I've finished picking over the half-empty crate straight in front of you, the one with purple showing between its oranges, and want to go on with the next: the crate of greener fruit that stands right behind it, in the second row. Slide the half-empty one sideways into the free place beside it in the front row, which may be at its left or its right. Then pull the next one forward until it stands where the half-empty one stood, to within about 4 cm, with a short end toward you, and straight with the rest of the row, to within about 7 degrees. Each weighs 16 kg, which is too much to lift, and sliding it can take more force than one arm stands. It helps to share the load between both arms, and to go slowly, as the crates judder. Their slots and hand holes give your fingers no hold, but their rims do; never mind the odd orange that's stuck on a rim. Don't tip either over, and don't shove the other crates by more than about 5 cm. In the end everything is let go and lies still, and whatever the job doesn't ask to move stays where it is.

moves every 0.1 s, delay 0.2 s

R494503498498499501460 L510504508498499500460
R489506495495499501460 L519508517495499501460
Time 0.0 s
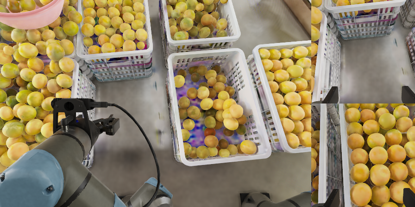C573 R639636283501588547600499499087 L456630281496586550600504500088

R482510492492498502460 L532513528492498501460
R479511491491497502475 L536514532491498501474
R476512490490497503490 L541515534490497501489
R476512490490497503500 L540515534490497501500
R476512490490497503500 L540515534490497502500
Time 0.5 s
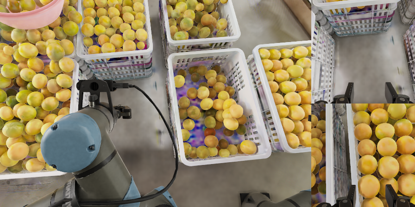C573 R632640280497593537600502502045 L469635292494591540600505503045

R477512490490497502500 L540516535490498501500
R476512490490497502500 L541516535490498502500
R477512490490497502500 L540516535490497501500
R476512490490497503500 L540516534490497502500
R477512490489497503500 L540516534490497501500
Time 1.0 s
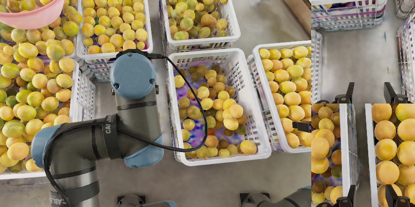C573 R621646275493597521600506506045 L487642307490596525599508506044

R476512491489497503500 L541517534490498502500
R477512491490497503500 L541517534490497501500
R476512490490497502500 L541517534489497501500
R477512490490497502500 L540516534490497501500
R484515493493498501500 L537518532490498502500
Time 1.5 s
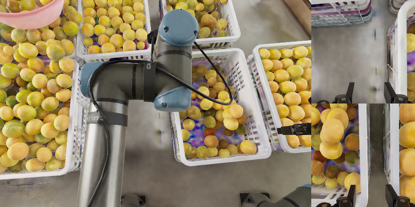C573 R611652271488599505599512509045 L506649323488599509599511509044

R492518497497499501500 L534520529492498502500
R498518499 L520524517495499501500
R499516500 L509526507
R499509500 L500518500
R500504500 L500506500
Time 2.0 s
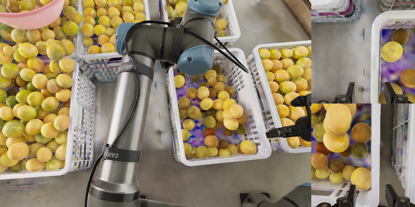C573 R607659269487599498599513510045 L518658333486599499599514509044

hold
hold
R499508504 L501508504
R498517507500501501500 L502516508
R498526509 L502526510
R499529508 L501529509
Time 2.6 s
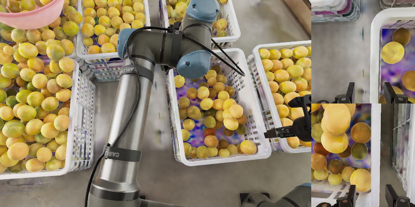C573 R607662270486599498599514510045 L518662334486599499599514509044

R499530506 L500531507
R498530505 L499531506
R499526502500500500494 L499529503499500500495
R499524501500500500494 L499525501499500500495
R500517500500500500490 L500519500499500500490
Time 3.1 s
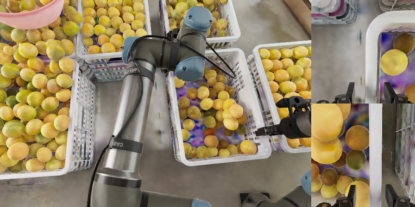C573 R606675273486599499599514509044 L518675337486599499599514509044

R499514501500500500495 L499515500500500500495
R499507501 L500509500500500500495
R500504500 L500505500
hold
hold
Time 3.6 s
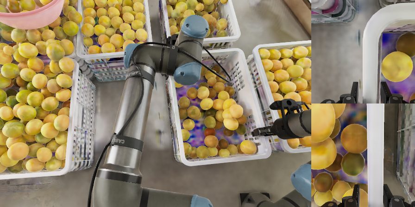C573 R606680273486599499599514509034 L518680337486599499599514509035

hold
R499500500 L499500500
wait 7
R494500500 L494500499
R494500500 L494500499
R494500500 L494500499
R498500500
R498500500
hold
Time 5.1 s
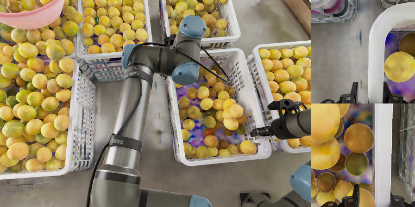C573 R604680272486599498599514509034 L516680337486599498599514509035

hold
hold
R499499500
hold
R500500500 L500500500
hold
R501500500 L501500500
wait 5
R501499500 L501500500
L501500500500501500500
R499497500 L499498501
R497494500 L497496501
R494492500 L494494500
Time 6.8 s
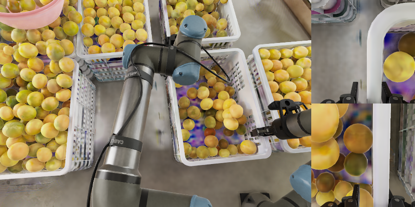C573 R605680272486599499599514509034 L517680337486599499599514509035

R493491500 L492493499
R488491500 L488492499
R482487500 L483491498
R479486498 L479488497
R500500500500500500500 L500500500500500500500
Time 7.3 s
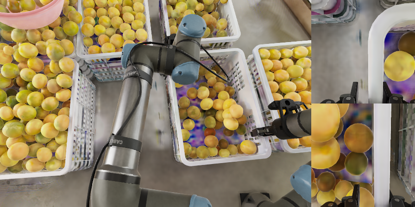C573 R603679272487599498599513509035 L515679337487599498599513508035

R500500500 L500500500
R505502501 L515508504
R502501501 L510505503
L504501501
hold
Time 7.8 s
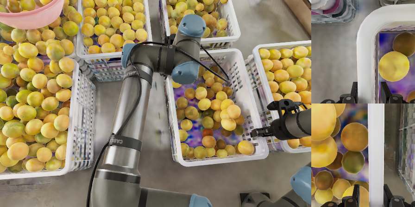C573 R604679272487599498599513509034 L518681337487599498599513508035

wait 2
R498500500 L495497500
R495500500501501501500 L490494499501499501500
R494500499 L488494499
R495498500 L491494499
R496496500 L494495500
R494494500 L493493499
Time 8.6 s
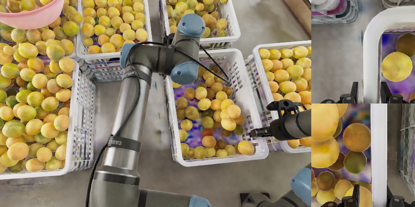C573 R602679271486599499599514508034 L515679337486599498599514509035

R492493500 L492492499
R488492499 L489492499
R482488499 L484491498
R478487498 L479488498
R500500500500500500500 L500500500
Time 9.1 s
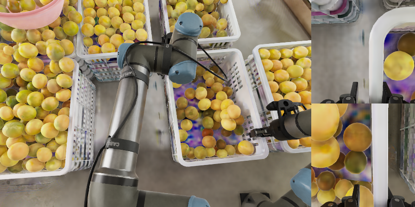C573 R602679271488599498599512507035 L514678337487599498599513508035

R500500500 L500500500500500500500
R510502502 L497498499
R506501503 L498499499
R504501499
hold
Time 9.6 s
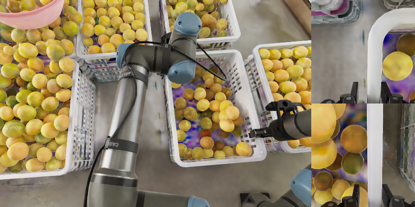C573 R603678271488599498599512507034 L513678337487599498599513508035

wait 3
R495499500 L499498500
R491498499501501502500 L498498500501501501500
R490496500 L496497500
R493494500 L495496500
R494493501 L494494500
R492493500 L491493499
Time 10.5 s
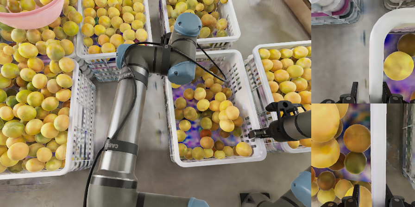C573 R600677270486599499599514507034 L513677337487599499599513507035

R489492500 L486491499
R485491500 L482490498
R480488500501499501500 L477488498
R500500500500500500500 L500500500500500500500
R500500500 L500500500
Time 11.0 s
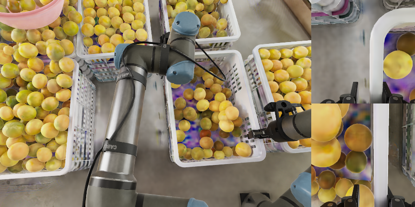C573 R599677270488599498599512506034 L511676336489599498599511506036

R508503500 L500500500
R506503501 L499500498
R503502499 L503502500
hold
hold
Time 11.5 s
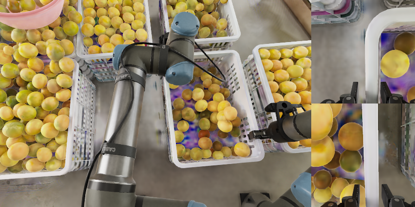C573 R601678269489599497599512506034 L512676336488599499599512507035

R497504501501500501500 L499507501
R495509502501499502500 L498513501
R493513502502499502500 L497519500499499501500
R494510501501498502500 L498517500
R496504500 L498509500
R498497500 L499501500
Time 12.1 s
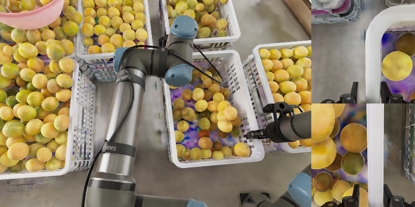C573 R599681270486599499599514507034 L511681336487599498599513508035

R498495501 L497497500
R496494501 L496495501
R494494501 L493494500
R492494500 L491492500
R489493500 L487492499
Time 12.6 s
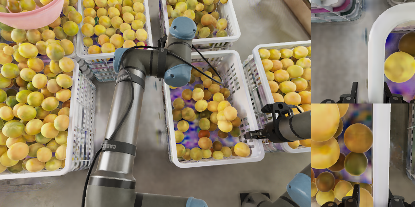C573 R598680270486599499599514508034 L510681336488599498599512507035

R485491499 L483491499
R483490500 L480490499501499502500
R482489500 L479490499
R482489501 L479490499
R480488500 L473486498
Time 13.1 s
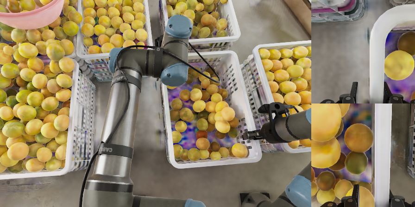C573 R594679269488599498599512507035 L508679335488599497599512507035

R474484501501499503500 L469485497
R500500500500500500500 L500500500500500500500
R500500500500500500500 L500500500
R496498501 L511504503
R497499498 L508503502
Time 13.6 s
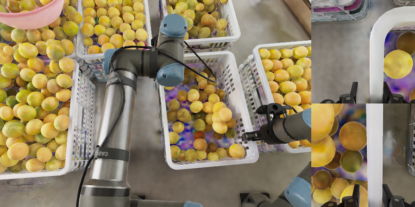C573 R594679268488599498599512507034 L505678334490599497599510507035

L504501500
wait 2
R498498501501500502500 L496500500501500501500
R497498501502500503500 L491499500502500502500
R495496500502500503500 L489497500
R496496499 L492495500
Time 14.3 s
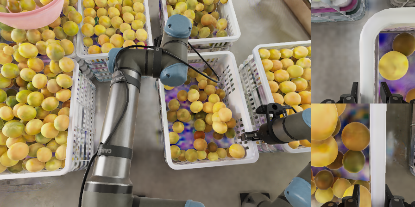C573 R593678268487599498599513507034 L506678335487599499599513507035

R494494499 L493494500
R492493500 L491493499
R488492500 L487492499
R484490500 L483491499500499502500
R478487499 L475486497
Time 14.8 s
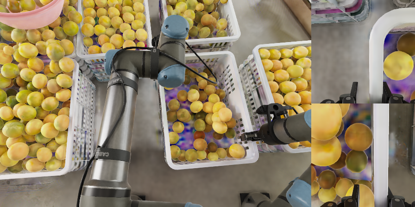C573 R592677268487599499599513507034 L505678335488599499599513506035

R500500500500500500500 L500500500500500500500
R500500500 L500500500
R510504500 L500500500
R511506501
R507504498 L503502500
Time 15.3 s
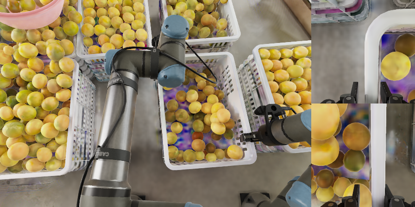C573 R592677267489599498599511507034 L504677334488599499599512507035

R503502500
hold
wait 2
R494499499501500502500 L497500500
R488498499501500504500 L494500500499500502500
R488495499501500504500 L493497500
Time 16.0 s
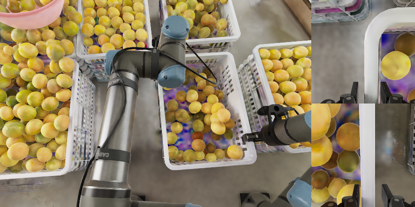C573 R594678267488599498599512507034 L504678334488599499599512507035

R493495500 L494495500
R495493500 L493493500
R493493500 L490492500
R490493500 L486491500
R486492500 L482489499501499501500
